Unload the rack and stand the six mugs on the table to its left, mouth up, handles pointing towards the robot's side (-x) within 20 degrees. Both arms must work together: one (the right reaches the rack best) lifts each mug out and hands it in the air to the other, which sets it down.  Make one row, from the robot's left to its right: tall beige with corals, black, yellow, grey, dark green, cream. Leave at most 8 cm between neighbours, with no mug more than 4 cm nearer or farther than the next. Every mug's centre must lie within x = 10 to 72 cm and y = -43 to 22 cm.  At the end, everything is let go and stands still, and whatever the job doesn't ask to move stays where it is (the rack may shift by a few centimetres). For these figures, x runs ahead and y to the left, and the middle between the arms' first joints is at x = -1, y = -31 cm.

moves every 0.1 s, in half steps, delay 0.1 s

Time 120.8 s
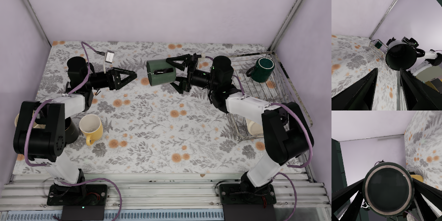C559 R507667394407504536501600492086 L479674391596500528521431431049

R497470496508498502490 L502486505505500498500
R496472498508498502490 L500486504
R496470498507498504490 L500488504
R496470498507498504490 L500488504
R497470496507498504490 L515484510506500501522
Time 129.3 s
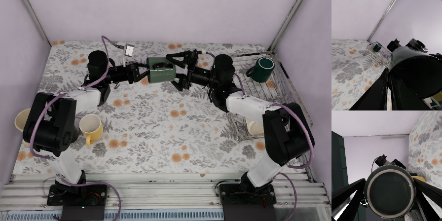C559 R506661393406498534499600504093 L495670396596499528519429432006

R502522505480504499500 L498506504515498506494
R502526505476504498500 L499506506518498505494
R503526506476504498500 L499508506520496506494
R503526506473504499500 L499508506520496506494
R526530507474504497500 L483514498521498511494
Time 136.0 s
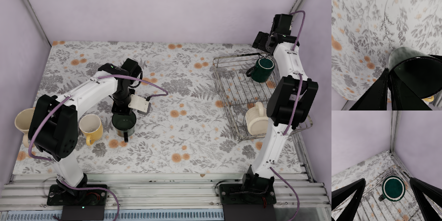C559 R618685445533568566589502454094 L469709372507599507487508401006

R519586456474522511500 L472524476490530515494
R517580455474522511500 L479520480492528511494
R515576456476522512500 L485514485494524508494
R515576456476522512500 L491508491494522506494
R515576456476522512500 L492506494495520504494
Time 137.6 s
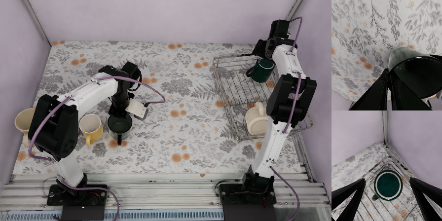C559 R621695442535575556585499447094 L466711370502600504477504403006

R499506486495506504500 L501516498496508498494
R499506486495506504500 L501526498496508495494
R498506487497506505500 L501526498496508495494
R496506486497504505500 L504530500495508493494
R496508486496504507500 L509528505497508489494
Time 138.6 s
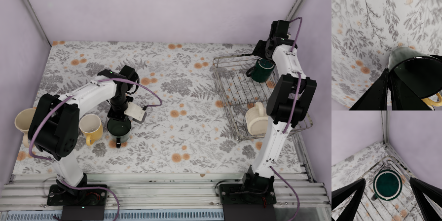C559 R621696441536575556585499447094 L466717369506600502474503403006

R497504489497504505500 L510528503496508491494
R497504489497504505500 L508524502495506493494
R497504489497504505500 L508518502497506494494
R496502491 L508514502497506494494
R497500494 L508514502497506494494
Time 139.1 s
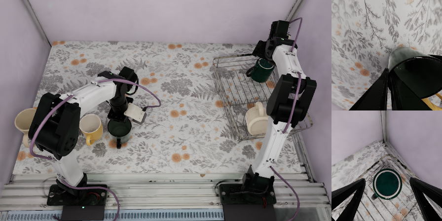C559 R621696440536576554584500446094 L466718369507600501474503404006

R497498496 L506514501497506494494
R497496496 L506514501497506494494
R499496497 L506514501496504495494
R498496499 L506512501496504495494
R498496499 L506512501496504495494
R498496499 L506512501496504495494
R498496499 L506512501496504495494
R498496499 L506512501496504495494
R498496499 L506510501497504496494
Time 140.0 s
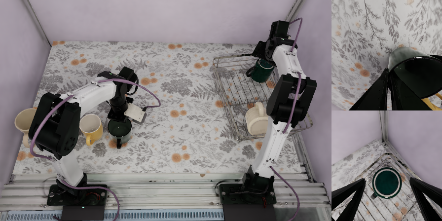C559 R621697440535577554584500445094 L466719369508600500473502404006

R498496499 L506508501
R498496499 L506506501
R498496499 L504508500
R498496499 L505508498
R498496499 L505508498
R498496499 L505508498
R497496501 L505508498
R497496501 L505506498
R497496501 L505506498
R497494501 L503506499
R497496501 L503506499
R497496501 L503506499
R499508502 L504506497
R498520504 L504506497
R498536504 L504506497
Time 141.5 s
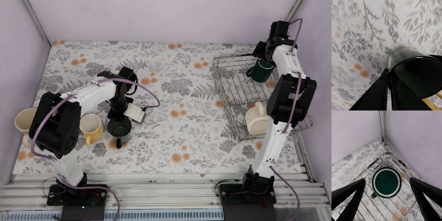C559 R621698439535577553583499445094 L466719369508600500472502404006

R500542509 L503506499
R500536513 L503506499
R500530516507498499500 L503506499
R501526519507500499500 L503506499
R500526516507500499500 L503506499
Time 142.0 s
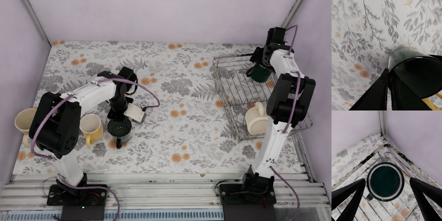C559 R621705439535578552583499445094 L466719369508600500472502404006

R500528516 L503506499
R500530513 L503506499
R500528513 L503506499
R501530512 L503506499
R499532511 L504506497
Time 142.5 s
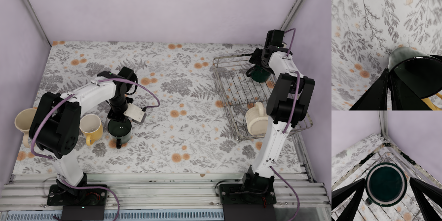C559 R621707439535577554583500445094 L466719369509600500472502404006

R500530509 L503506499
R499524511 L503506499
R500520509 L503506499
R500518509 L503506499
R498518508 L503506499
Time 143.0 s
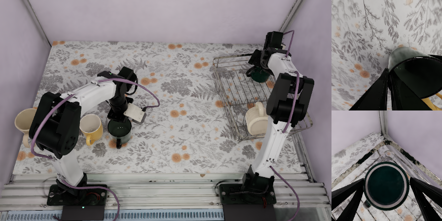C559 R621708439535577554583500445094 L466719369509600500472502404006

R498518508 L503506499
R498518508 L503506499
R498518508 L503506499
R498518508 L503506499
R498518508 L504506497
R499516506 L504506497
R498510504 L503506499
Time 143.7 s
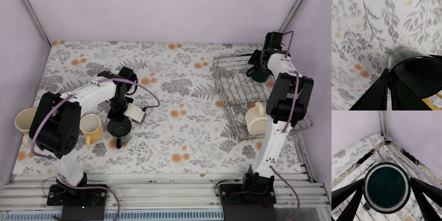C559 R621710440535577554583500445094 L466719369509600500472502404006

L503506499
L503506499
L503506499
R499498502500498500460 L503506499498500499540
R500498500500498500460 L503506499498500499540
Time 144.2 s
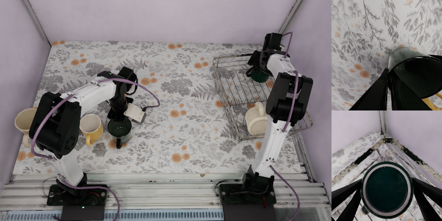C559 R621711440535577554583501445085 L466719369509600500472502404012

R501498498498500499460 L503506499498500499537
R500498500498498499460 L502500501503502499506
R500498500500498500460
hold
L497496501
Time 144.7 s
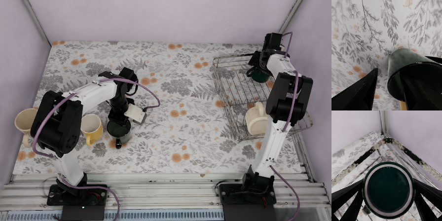C559 R621711440535577554583501445085 L467720369510600498472501404049

L497498501
L496480500
L494462499
L493438501
L494414503
L494394506503496495500
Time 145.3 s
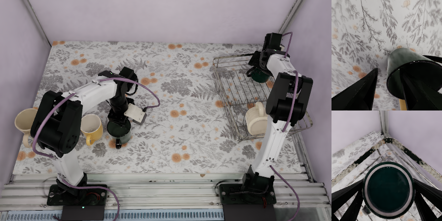C559 R621711440535577554583501445085 L467717369509600497471500404049

L490388502501492489500
R499478497 L493400501493484480500
R499460493 L497416501487480473500
R496430486 L504430502483476468500
R493402480 L510440503482476466500
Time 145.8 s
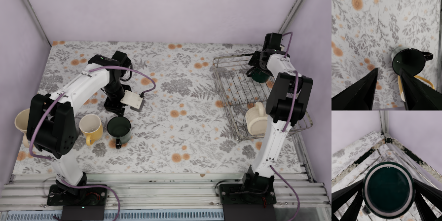C559 R621711440535577554584501445085 L467702372521598497479502402049

R493402480 L512458499485480474500
R485380478505498507490 L513468500483480477500
R475356482512496511490 L513472500483480477500
R480358491518496509490 L510474503487484482500
R480344496522498510490 L508472506489482483500
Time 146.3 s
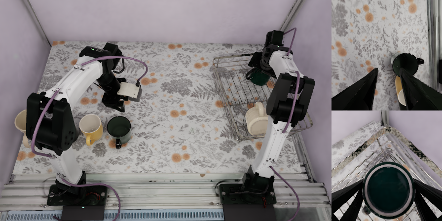C559 R617707435528584547585501448085 L468698374535593492488496401049

R466340491525498513490 L511470506488482480500
R473362495523500512490 L509474505491484484500
R460362485523498517490 L508472506489482483500
R450358483523496521490 L510472507487480482500
R456370488523498517490 L510472507491482484500
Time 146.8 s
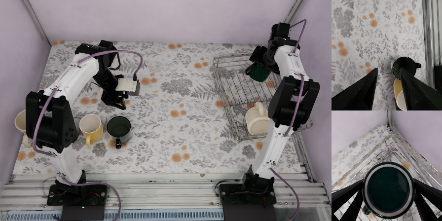C559 R612697431518586548586510450085 L469695375544589490495492400049

R447366485524496522490 L509472509490480481500
R435366481527496526490 L510470507486480479500
R422370476524492531490 L510466510485478476500
R408372473524490536490 L513464514485476474500
R396380469524488540490 L516464513486474472500
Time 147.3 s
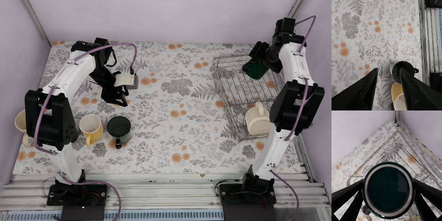C559 R604687427504585552585525453085 L470693377554583490504486401049

R404394471521490536490 L514464512487476473500
R402406468519488540490 L515462515487474470500
R399416464518488543490 L516462517487474470500
R409426467517488541490 L515466515487476473500
R402424468518488543490 L517466516487476470500
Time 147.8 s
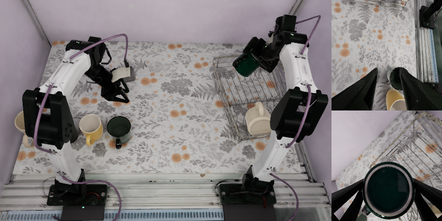C559 R590680421483582554580544458085 L472689378566574492514477404049

R396418469521486545490 L517466518487474468500
R408418478521488541490 L515470515488476471500
R402414479525486543490 L513470514487476468500
R398410479526484545490 L515464515488476467500
R410418481525486543490 L513462514492478468500
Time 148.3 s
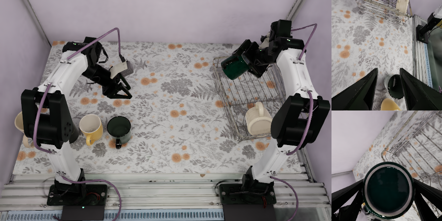C559 R577677415464576554570560462085 L474687381577563496522467408049

R403416478524484545490 L513456514495478468500
R398412479526484548490 L515450515496478466500
R407416482525486543490 L513448514499480468500
R399414477525484547490 L512444516498478465500
R395410476526482548490 L513444518497478462500
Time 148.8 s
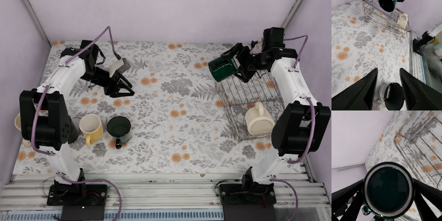C559 R563676411446565553558575467085 L476686383586551502527457414049

R406414477526484545490 L512446516497480467500
R401412474526482548490 L511444517500482466500
R397408477528482549490 L512442520501482464500
R404410476527482546490 L511444517500484466500
R397408472526482548490 L510442519502484467500
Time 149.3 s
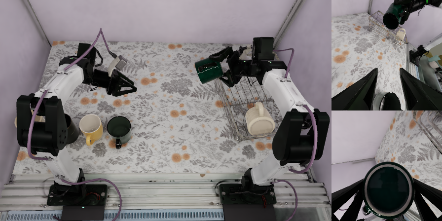C559 R548676405431551551542586471085 L478684385592537510530447421049

R395404471526482548490 L509440521504486468500
R396404469526482548490 L508440518504486468500
R394404468529482547490 L508440518505488469500
R394402468529482547490 L508440518505488469500
R401402469530484546490 L509438516508490472500
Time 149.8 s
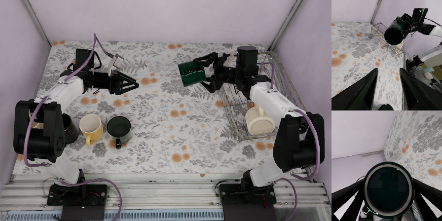C559 R531676400419534547525593474085 L480681387596524518529438427049

R410400470528486540490 L510438515508490472500
R425400476529488536490 L511436513511492476500
R440406481526492532490 L510440510511492479500
R452416488524496527490 L510442507512494482500
R465426493523498521490 L510448503512496486500
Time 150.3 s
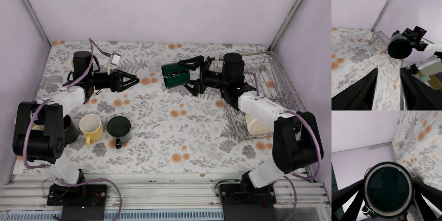C559 R518671395411519542511597479085 L481679390596512524526433430049

R471434496520500518490 L512454502509496487500
R474440497518500517490 L514458503509496487500
R474444497518500514490 L515466501508496486500
R472448497518500514490 L514470503507494488500
R472452497518500514490 L514474508505492487500
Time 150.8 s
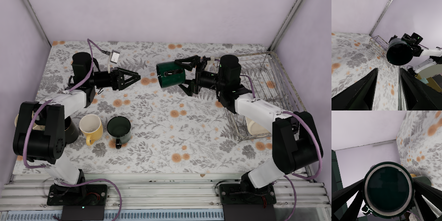C559 R514669393410514542507598482085 L482675390597505525522433429049

R472454497516500513490 L512478511504492488500
R478456499514500512490 L510482512503492490500
R485454503514500512490 L505482512504492493500
R489452503515502510490 L503482511506492494500
R491454504515502510490 L504484509505492496500
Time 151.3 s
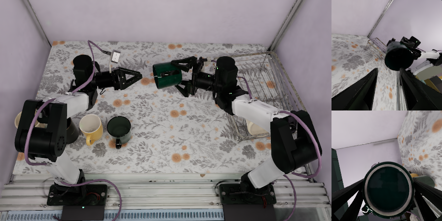C559 R512669393410513541506598482085 L484673390597501525519431430049

R492454502515500510490 L505488507504494497500
R492454502515500510490 L503490506504494497500
R490454502515500510490 L502490508504494497500
R490456502515500510490 L502490508504494497500
R490456502513500509490 L502492508504494497500
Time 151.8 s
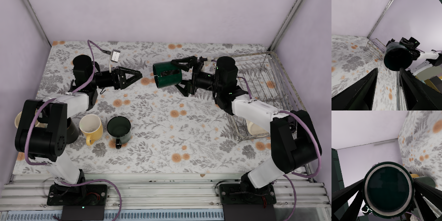C559 R512669393410512542505598483085 L484673391597500525519431430049

R490456502513500509490 L503492506504494497500
R490456502514500508490 L503492506505494498500
R490456502514500508490 L503492506504494497500
R490456502514500508490 L503492506503494499500
R490456502513500509490 L503492506503494499500
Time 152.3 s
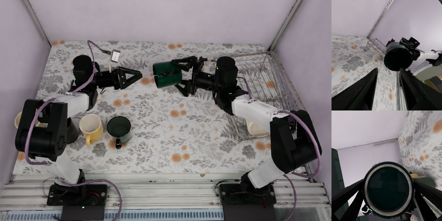C559 R512669393410512542505598483085 L484673391597500525518432429049

R490456502513500509490 L503492506503494499500
R493458501513500509490 L503492506503494499500
R495460502514500508490 L503492506503494499500
R495462502512500507490 L503492506503494499500
R495462502512500507490 L503492506503494499500
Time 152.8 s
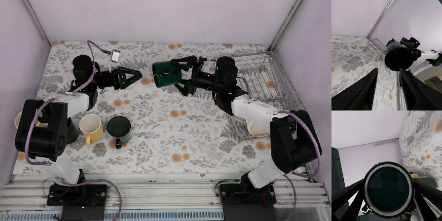C559 R511668393410511542504599484085 L484673391597500525518432429049

R495464502512500507490 L503492506503494499500
R495464502512500507490 L503492506503494499500
R495464502512500507490 L500492504503494499500
R495464502512500507490 L498492504
R495464502512500507490 L499492502
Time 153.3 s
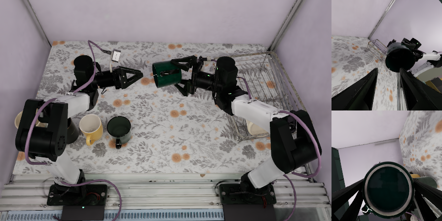C559 R511668393410510542504599484085 L484673392596500527520432430049

R495466502511500506490 L500492500
R496470503508500506490 L498492499
R498476504504500505490 L499492497
R499478502 L499492497
R499482502 L499492497
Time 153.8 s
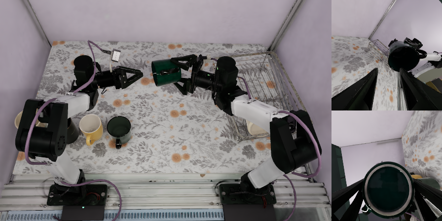C559 R511666393410507542502599487085 L484673392596500528521432430049

R499482502 L499492497
R499482502 L515488501504500497522
R499482502 L531484505504500497522
R501482503 L548482512506500497515
R499482502 L553484519506498497500
